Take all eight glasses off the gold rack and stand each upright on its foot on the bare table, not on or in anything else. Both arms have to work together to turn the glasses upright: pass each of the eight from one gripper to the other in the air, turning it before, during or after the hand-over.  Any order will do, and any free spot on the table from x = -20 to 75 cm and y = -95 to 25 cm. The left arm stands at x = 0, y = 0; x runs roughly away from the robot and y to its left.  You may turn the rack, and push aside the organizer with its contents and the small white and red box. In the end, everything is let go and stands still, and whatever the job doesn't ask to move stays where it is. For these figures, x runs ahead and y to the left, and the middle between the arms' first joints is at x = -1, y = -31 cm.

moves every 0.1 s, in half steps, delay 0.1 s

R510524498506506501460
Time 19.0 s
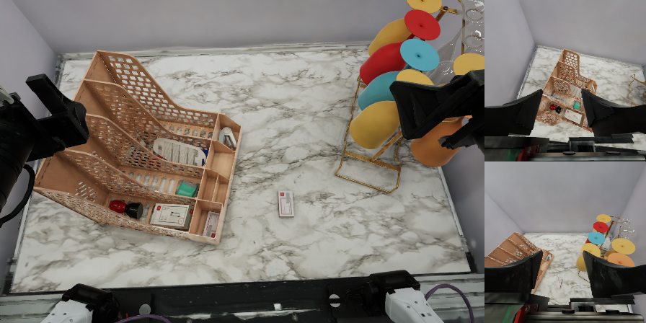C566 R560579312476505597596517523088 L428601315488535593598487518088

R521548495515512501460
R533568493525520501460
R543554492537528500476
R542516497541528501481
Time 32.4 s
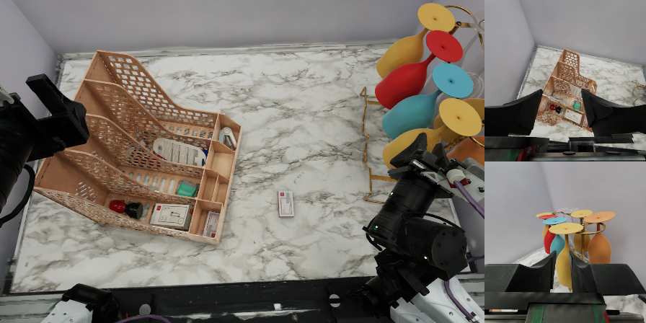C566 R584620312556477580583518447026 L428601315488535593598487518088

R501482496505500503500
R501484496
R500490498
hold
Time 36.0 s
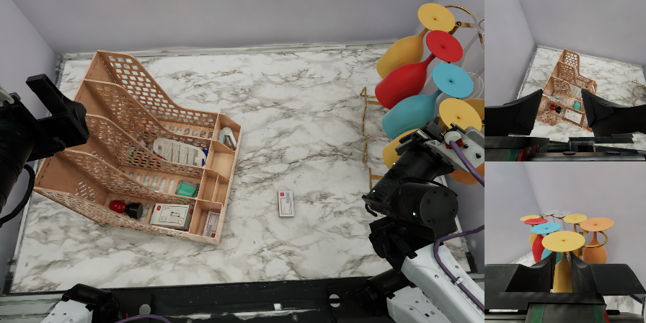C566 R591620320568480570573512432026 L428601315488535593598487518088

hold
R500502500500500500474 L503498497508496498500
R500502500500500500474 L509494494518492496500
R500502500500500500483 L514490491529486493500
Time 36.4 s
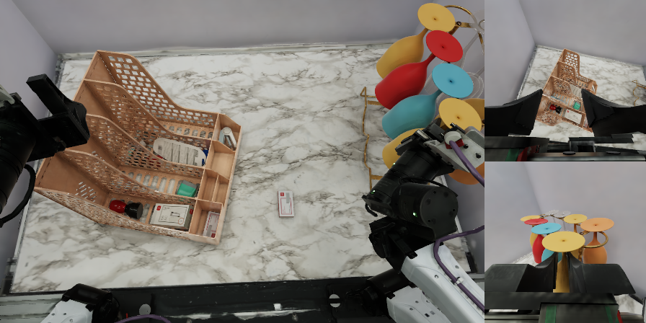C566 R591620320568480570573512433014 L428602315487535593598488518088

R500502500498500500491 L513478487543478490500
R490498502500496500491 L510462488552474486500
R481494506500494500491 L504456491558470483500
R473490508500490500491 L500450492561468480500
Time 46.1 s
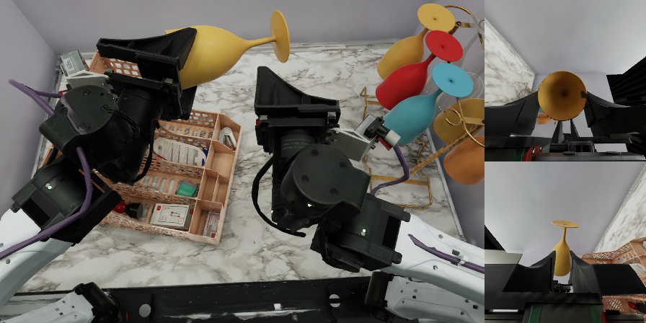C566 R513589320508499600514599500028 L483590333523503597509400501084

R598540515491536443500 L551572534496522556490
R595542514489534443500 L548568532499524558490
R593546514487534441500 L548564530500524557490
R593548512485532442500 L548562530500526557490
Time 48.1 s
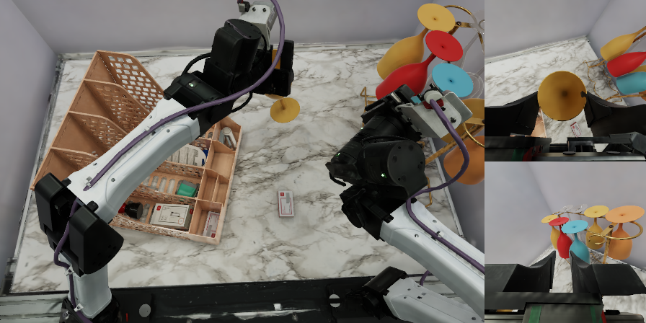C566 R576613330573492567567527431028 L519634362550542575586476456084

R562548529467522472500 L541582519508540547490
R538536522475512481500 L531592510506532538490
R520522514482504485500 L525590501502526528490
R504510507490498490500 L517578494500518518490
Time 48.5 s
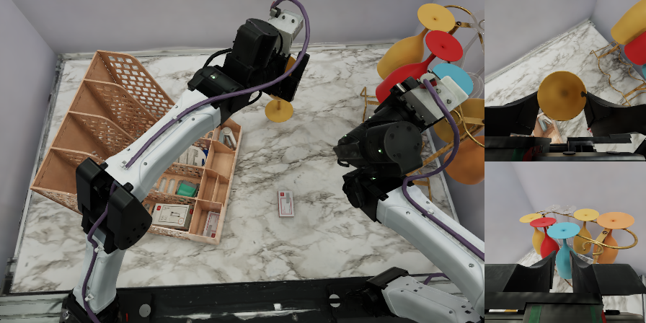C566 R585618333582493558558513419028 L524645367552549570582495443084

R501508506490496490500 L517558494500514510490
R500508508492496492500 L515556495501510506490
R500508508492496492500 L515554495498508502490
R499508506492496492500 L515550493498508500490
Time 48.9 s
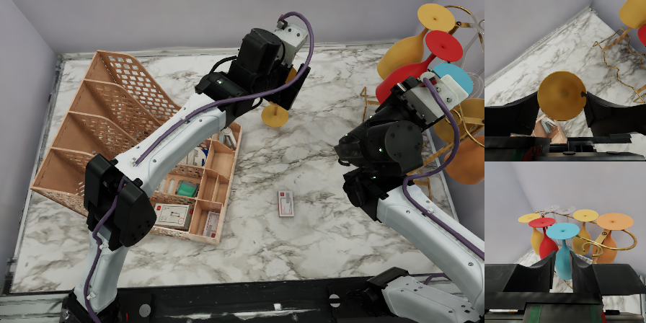C566 R585618333581493558558511419028 L524652368552551568579500439084

R499508504494496493500 L513542493498506500490
R500508502 L513538493500506500490
R502506500 L513538493
L513540493
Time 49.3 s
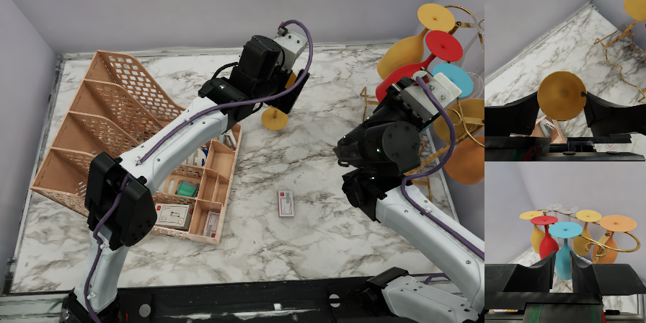C566 R585619334580492560560506420028 L525656368553551568579501438084

L510538492
L510534492
L510530490496504501490
L508526490496504501490
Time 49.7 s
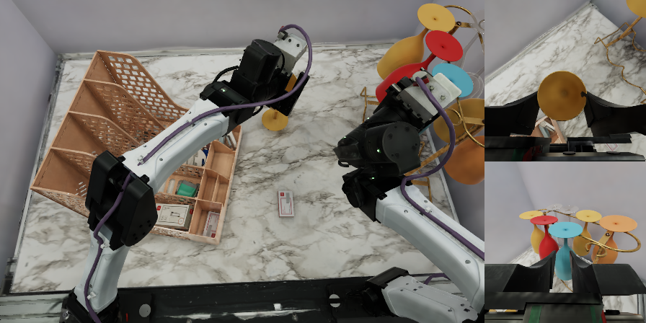C566 R585619334580492560560506420028 L525658369553551568579501438084

L508524490496504501490
L508524490496504501490
L508524490496504501490
L508522488496504501490
L506520490
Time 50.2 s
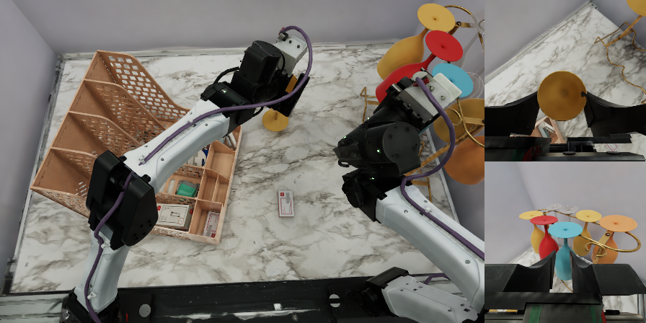C566 R585619334580492560560506420028 L526659368553551568578501438084

L503510493
hold
L498496502
L498494502
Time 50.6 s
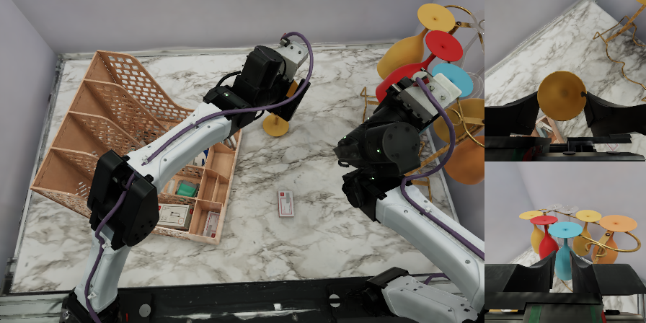C566 R585619334580492560560506420028 L527662367554552566577500436084

L498494502
L498494502
L498496502
L498494502
L498496502
L498496502
L498496502
R514502507498506500500 L498502500
R525504513496512501500 L498510500
R533504519496514499500 L498516500
R528502523496514499500 L498522500
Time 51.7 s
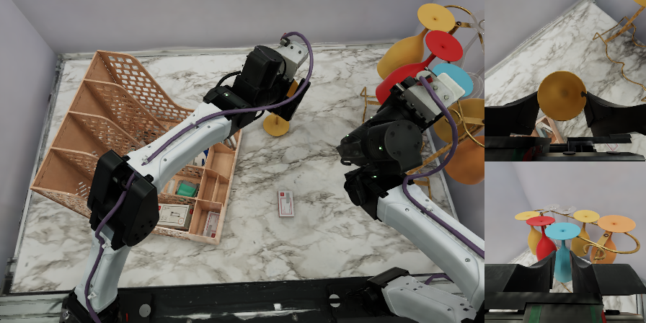C566 R588620334582492557557505418028 L527662367554552566577500436084

R520492524498510500500 L498522500
R510482518502506502500 L500516500
R507478515505506503500 L500512500
R507480515505506503500 L498512500
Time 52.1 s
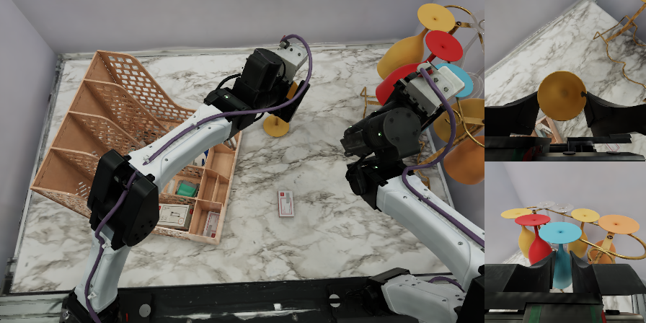C566 R592623336585493553553501415028 L527663367554552566577500436084

R510484518504506501500 L498514498
R514484517504508501500 L498516498
R512484516504508501500 L498516498
R507480513505506503500 L496514499
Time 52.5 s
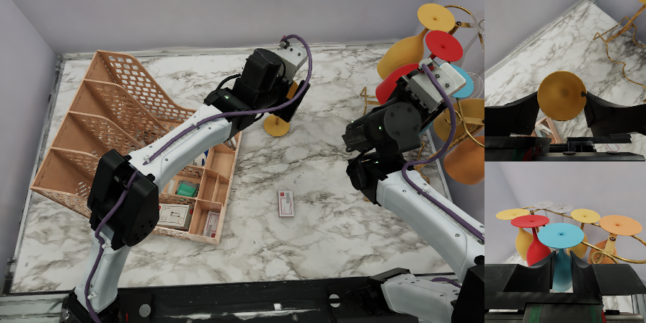C566 R594623338586493550550500413028 L527663367555551566577500436084

R502476510507502503500 L498508500
R501476506507502503500 L500504500
R499478506 L500504498
R499478506 L498504500
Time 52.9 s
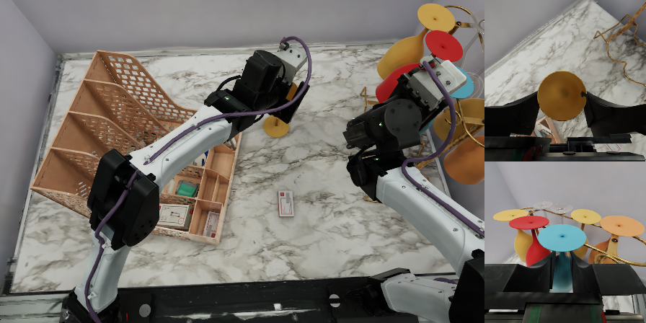C566 R594623338587493549549500413028 L527664367555551566577500436084

R499478506 L498504500
R499482504 L498504498
R498492502 L500504498
L500504498
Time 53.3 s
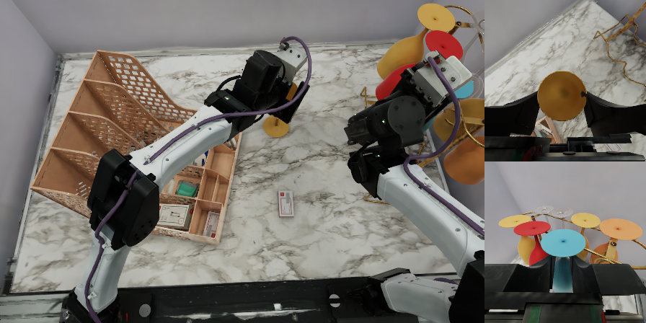C566 R594620339587493549549503413028 L527664367555551566577500436084

L498504498
L498504500
L498504498
L498504498
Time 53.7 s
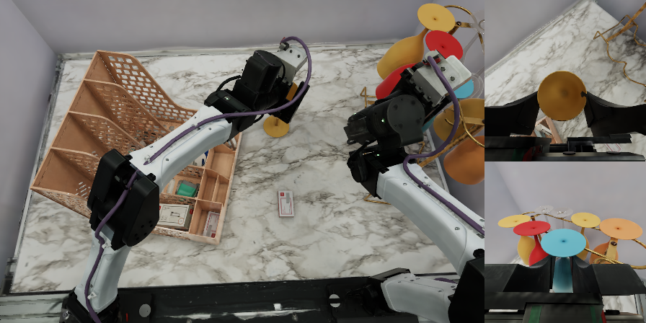C566 R594621339587493548548503413028 L527664367555551566577500436084

L498504498
R500500500498500500472 L498504498498500500514
R500500500498500500472 L500504498498500500504
R500500500500500500482 L498504498
R500500500500500500490
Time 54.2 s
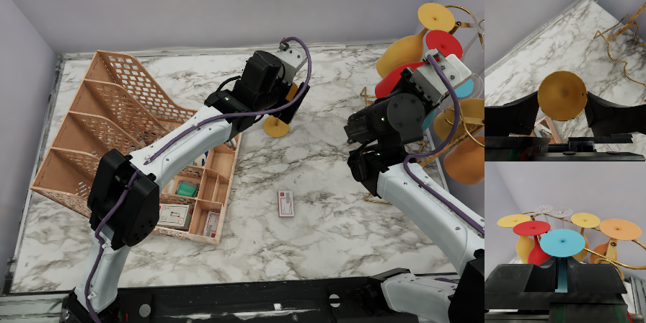C566 R594621339588493548548502412011 L527665367554552566577500436086

R500500500502498500490
R500500500502498500490
L499476496
L496454493
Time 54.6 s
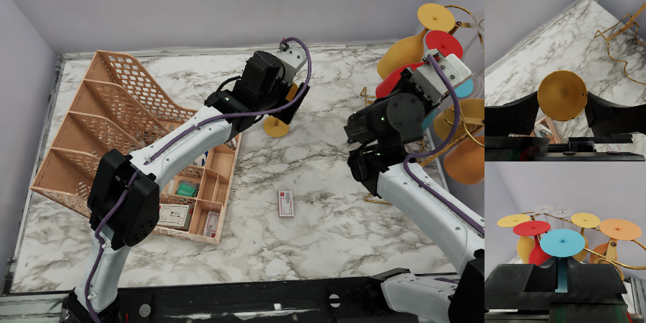C566 R594621339588493548548502412011 L527665367554552566577500436086

R490496502502496500490 L494422491
R480492502504492501490 L494388491
R480492502504492501490 L495388495507500494500
R474488502504490501490 L487382487506496488500
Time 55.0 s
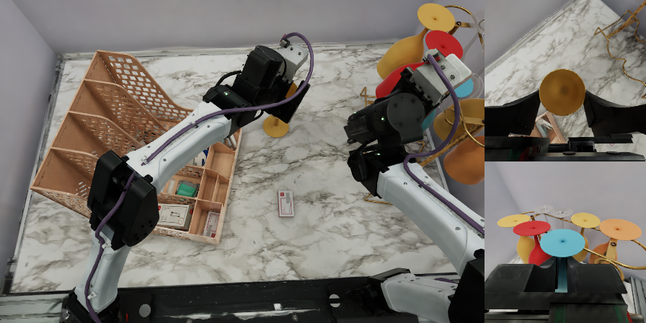C566 R594621339587493548548502412011 L526661366553555564577500436086

R466484503506488501490 L478380474503494485500
R468484503506490501490 L480382476503494485500
R466480503507488503490 L472370465504486472500
R466480503507488503490 L464374457502480465500
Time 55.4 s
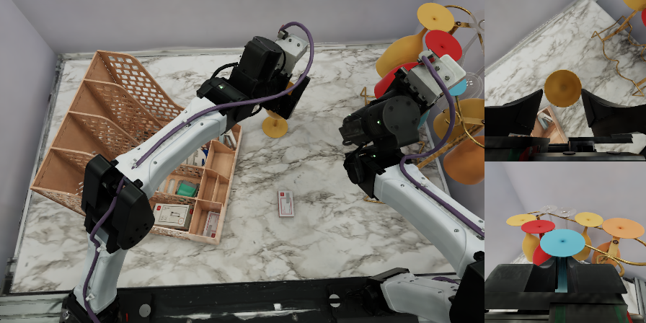C566 R591620340586493551552504414011 L524654363553556564578498438086

R446474506507482503490 L453384447499474457500
R428468506509476504490 L454382449499472451500
R413462507517470511490 L457380456502470446500
R413458503522466518490 L458384458502470444500
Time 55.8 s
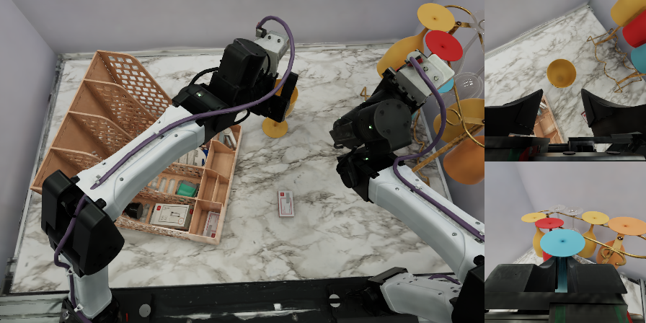C566 R583618340581493558559506419011 L517646354553553566583484446086

R420456499528466524490 L456386461502468444500
R426454498531466530490 L454388461502468444500
R426458500532464532490 L452388461502468444500
R423462503530462534490 L451390462502470444500
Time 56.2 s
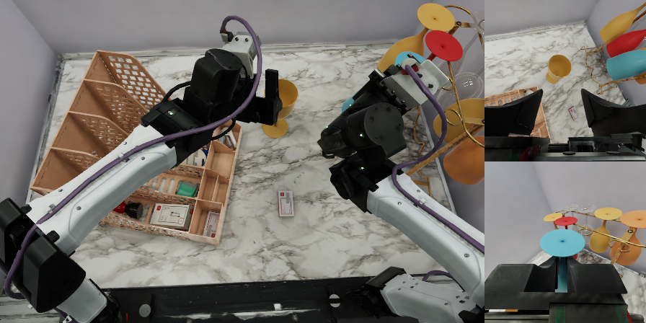C566 R572613340573493568568523430011 L511637346553546571584465459086

R419466504528462535490 L448392460501470442500
R417466504526462535490 L448396460501472442500
R416466502525462538490 L446400459501472442500
R418468502523462538490 L444400459501472442500
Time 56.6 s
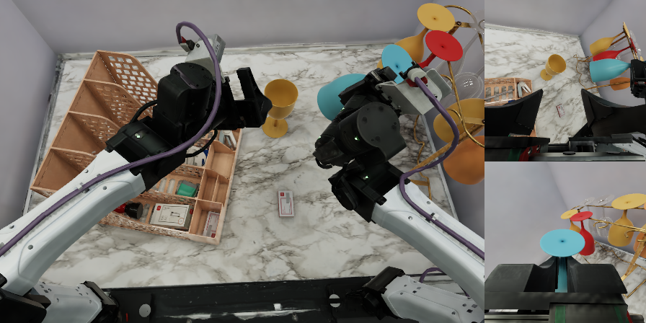C566 R561608339562494578573542446011 L504628338553537576579446471086

R420466499523462540490 L444402459500474443500
R420464497522462542490 L443404457500474443500
R419464496520462545490 L443406457500476443500
R417462496518462545490 L443412455500476445500
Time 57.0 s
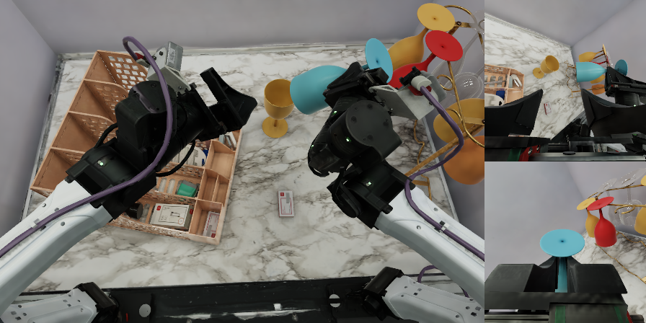C566 R551605339549495587571560463011 L497619330552528581567429481086

R419462494518462545490 L442414453500478445500
R419462494516462546490 L442416453500478445500
R418462492515462548490 L444416451498480443500
R418460492513462548490 L446418451498482443500
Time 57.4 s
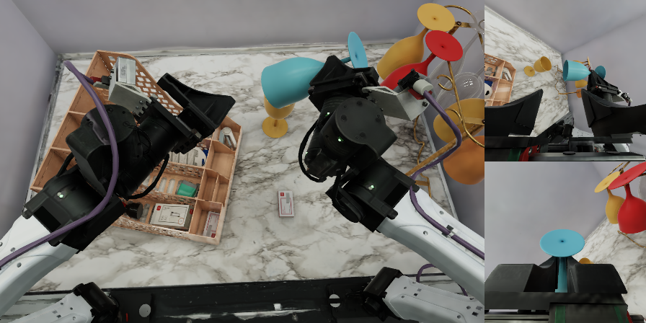C566 R540601339535497594562576479011 L489610322548518586551414489086

R416460492511462549490 L444424449498484443500
R414462492509462549490 L444432449496484446500
R412466493505464548490 L445436447495486448500
R410468493503462549490 L447438446495488448500
